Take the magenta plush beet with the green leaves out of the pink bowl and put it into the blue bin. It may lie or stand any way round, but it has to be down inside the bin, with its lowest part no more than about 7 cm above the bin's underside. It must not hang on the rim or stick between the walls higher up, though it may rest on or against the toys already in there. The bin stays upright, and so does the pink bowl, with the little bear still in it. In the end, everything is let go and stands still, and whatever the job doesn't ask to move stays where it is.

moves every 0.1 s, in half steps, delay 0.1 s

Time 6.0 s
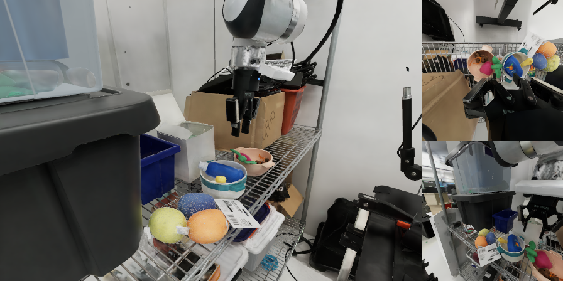C521 R514552389492599490439487422051e580429310

R496516522
R496516522
R498512518
R498508514
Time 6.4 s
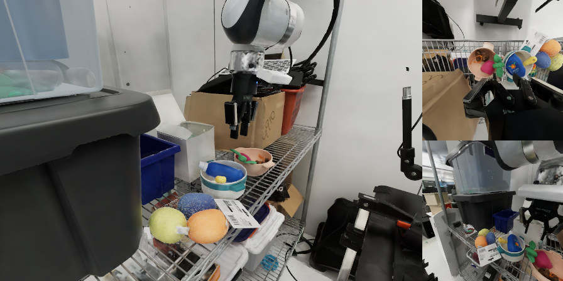C521 R514554391492599490439487422051e580432311

R500504510
R500500508
R500500506
R500498506
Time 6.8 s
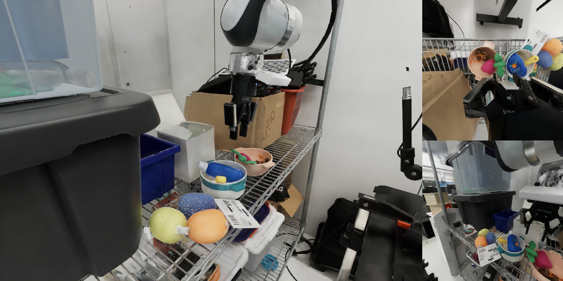C521 R513555392491599490439487422051e580433312

hold
hold
hold
hold
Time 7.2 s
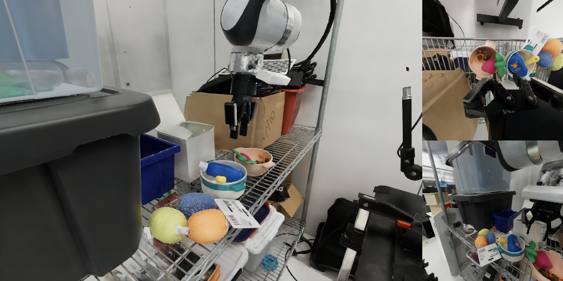C521 R514555393492599489440486421051e580433313

hold
hold
hold
hold
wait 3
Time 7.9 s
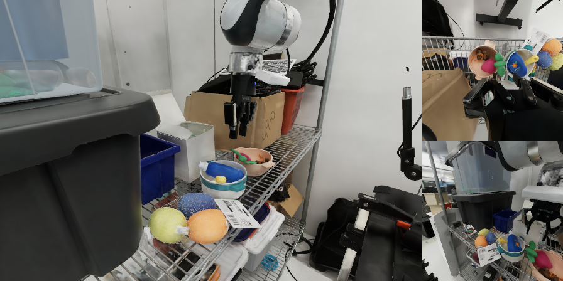C521 R513555392491599489440486421051e579434313

R498524500
R496542500500502500500
R496548500
R492552504
R488548508
R486542510504504502500
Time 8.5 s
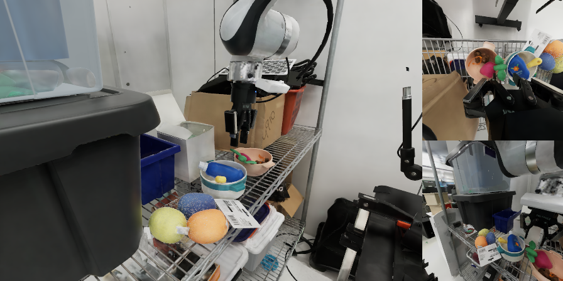C521 R514562391492599486440485422051e579437314

R488534512506504502500
R488528512506504502500
R488524510506504502500
R488522510506502502500
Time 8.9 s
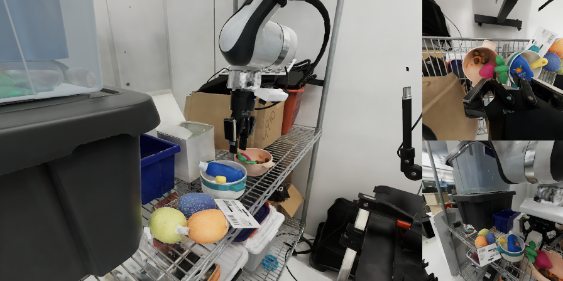C521 R513566391492599486439484422051e578440316

R488522508506502502500
R490524508506502502500
R490520510506502502500
R492514510506502502460
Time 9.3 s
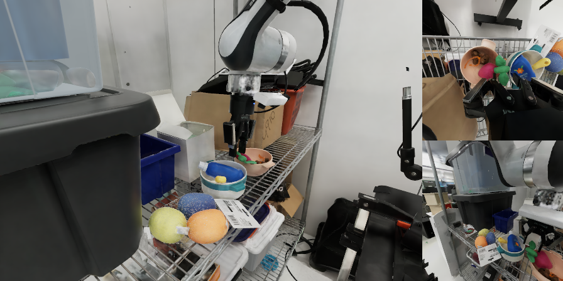C521 R513568390492599486440484422051e577441316

R492508510506502502460
R492504510506502502460
R492504510506502502463
R492504510506502502473
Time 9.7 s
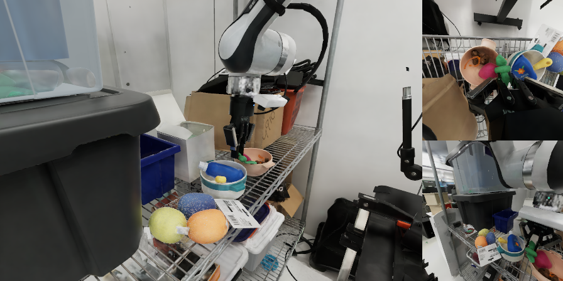C521 R512569391491599487439484422021e577442316

R494506506504502502480
R496506504502502500480
R498504500502502500480
R500504500
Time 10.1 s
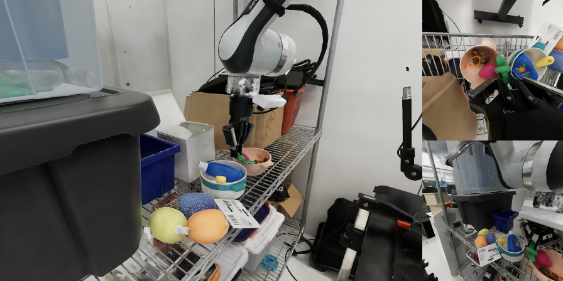C521 R512569392491599488439485422020e577442316

R500504500
R500504498
R502504496
R502504496
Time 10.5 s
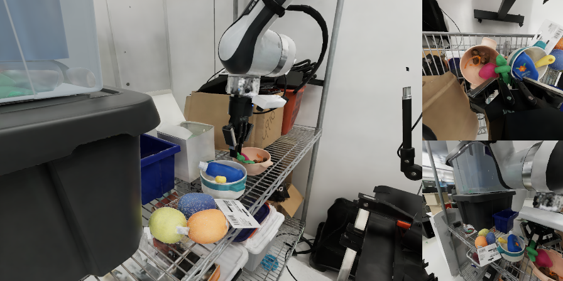C521 R511569392490599489439485422020e577442316

R502504496
R502502496
R504502498
R504502498
R504502498
R504502498
R504502498
R504500498
R504500498
R504500500
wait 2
R502480500
R502462500
R502420498
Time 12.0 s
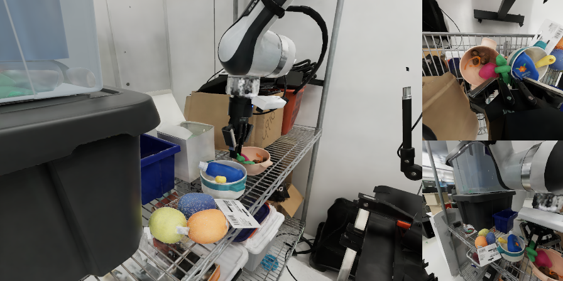C521 R511569392490599489439485422020e577441316

R500382496500498502490
R494342488498492506490
R490318478496488512490
R494356474494488510490
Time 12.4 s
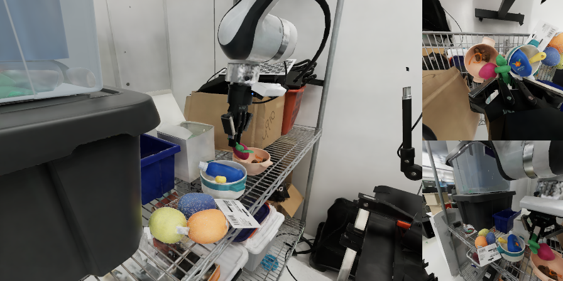C521 R510558393489599491439486422020e578436314

R483362466494484514490
R473366462494480516490
R449384459494476520490
R435400459494476520490
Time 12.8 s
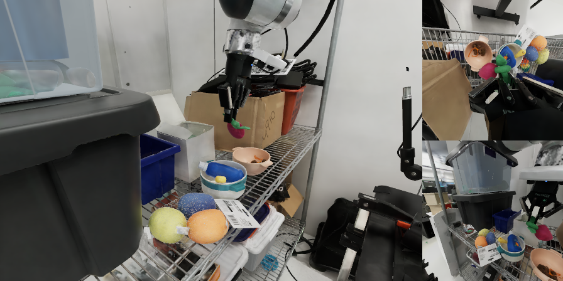C521 R505538390482598490446482418020e582427309

R427418459494476520490
R446440471494480516490
R438454477494480516490
R430462483496480516490
